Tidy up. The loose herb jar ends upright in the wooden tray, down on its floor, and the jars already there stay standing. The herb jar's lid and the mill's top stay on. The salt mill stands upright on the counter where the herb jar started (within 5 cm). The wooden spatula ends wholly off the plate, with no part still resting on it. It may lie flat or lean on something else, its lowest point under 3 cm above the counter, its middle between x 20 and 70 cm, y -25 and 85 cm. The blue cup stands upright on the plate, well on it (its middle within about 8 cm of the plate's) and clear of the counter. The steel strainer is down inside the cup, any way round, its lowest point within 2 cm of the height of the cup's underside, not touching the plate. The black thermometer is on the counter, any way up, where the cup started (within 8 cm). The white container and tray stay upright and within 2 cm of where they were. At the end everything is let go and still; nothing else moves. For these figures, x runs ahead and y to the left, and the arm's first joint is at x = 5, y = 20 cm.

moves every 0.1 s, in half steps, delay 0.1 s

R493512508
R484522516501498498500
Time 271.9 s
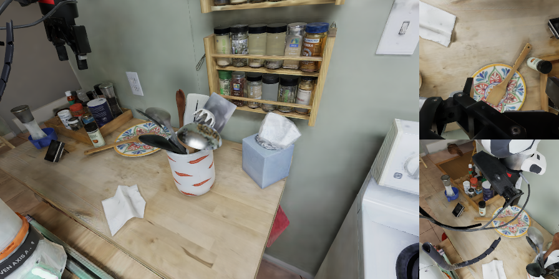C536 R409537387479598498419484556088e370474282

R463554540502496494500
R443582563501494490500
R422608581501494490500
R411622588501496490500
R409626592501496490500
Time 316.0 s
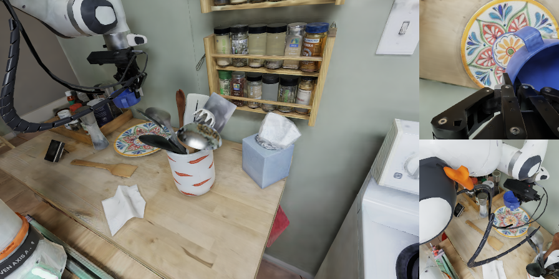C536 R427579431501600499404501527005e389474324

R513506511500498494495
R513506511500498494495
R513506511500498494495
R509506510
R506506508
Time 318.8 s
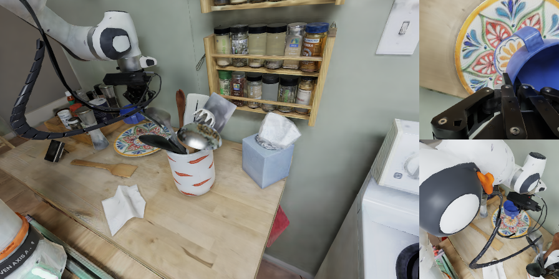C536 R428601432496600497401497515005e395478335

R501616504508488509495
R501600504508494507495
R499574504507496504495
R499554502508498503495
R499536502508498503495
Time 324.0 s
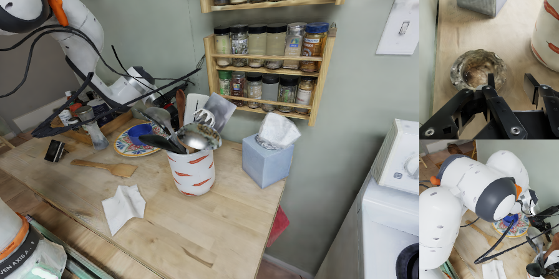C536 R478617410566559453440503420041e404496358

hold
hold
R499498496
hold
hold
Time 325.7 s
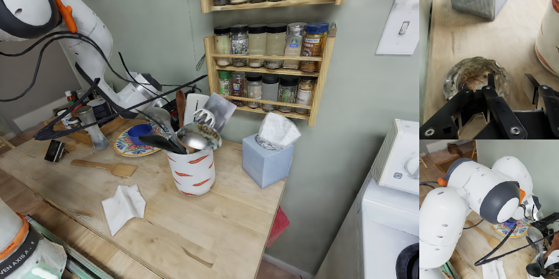C536 R485623404566557451439503421041e406500360

R528534499504496501500
R524528504504494501500
R518522508504494501500
R516518510504494501500
R513516511504496501500
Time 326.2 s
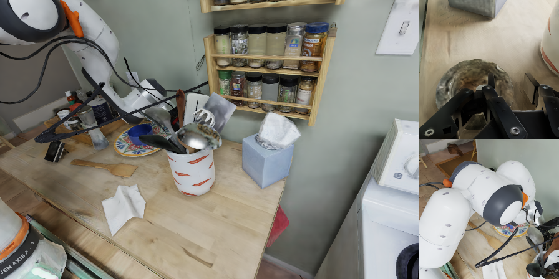C536 R488627402566557451439502421041e409502361

R511516510506496502500
R511516512506496502500
R511516510504496501500
R510512508504496501460
R509510505502498501460
R504506506502498501462
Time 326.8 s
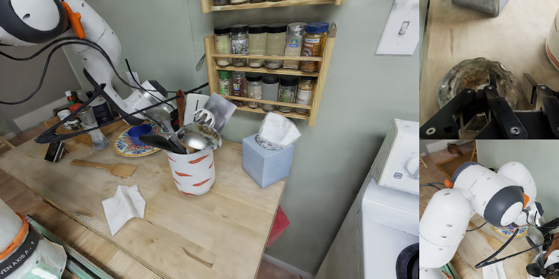C536 R490629402566558453440503420033e409502361

R501502504500500500472
R493488508500500500479
R486476510500500500479
R464458524499500502479
R442440533
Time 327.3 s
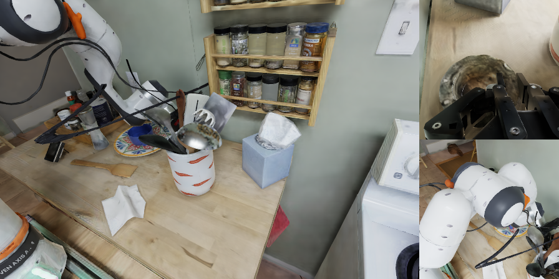C536 R490629404566559454440504420021e409502361

R437432529
R438432521
R454448503494504500490
R471464492493504502490
R481476483493504502490
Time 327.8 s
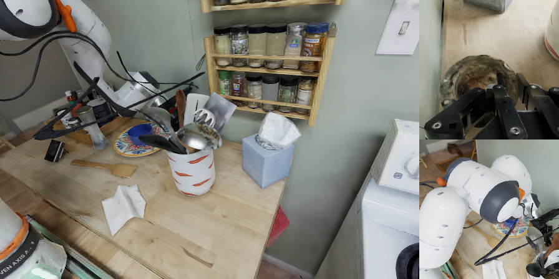C536 R483622411568559456442507419021e406499360

R486480480492504504490
R486480480492504504490
R486480480492504504490
R486480485495502502490
R487484489
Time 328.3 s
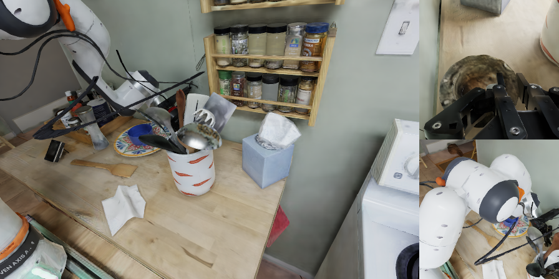C536 R482621410566559454440505420021e405499360

R490490492
R491496495
R497500497
hold
hold
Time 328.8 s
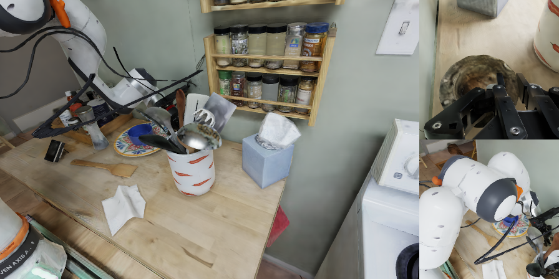C536 R480619408566559453440503420021e404497359

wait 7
R493494508501498503490
R484488516500498506490
R457472527501494515490
R432456538500490523490
R405442544500484530490
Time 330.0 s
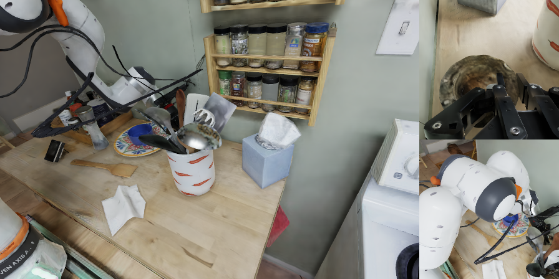C536 R477618410564561454441501419021e403496357

R387434540500482532490
R368432527495480534490
R358434515492478535490
R349442508488476536490
R346450506486474535490
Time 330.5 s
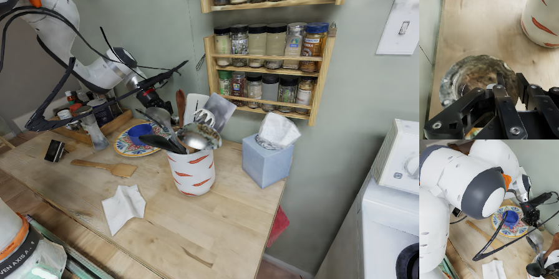C536 R455607420555574461452489413021e398488351

R344468506481474536490
R342484510479474537490
R355504510476474534490
R366518514474476531490
R404522516479482525490
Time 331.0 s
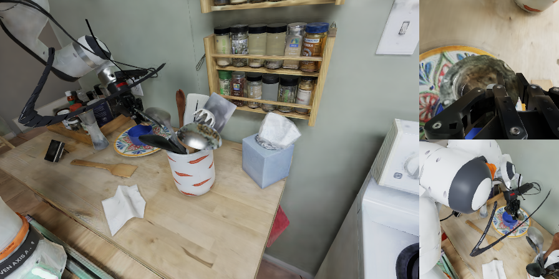C536 R424602421543581460472470409020e391484347

R432524519483488518490
R466520518488494511490
R488516515491498508490
R497510514494500504490
R498506512
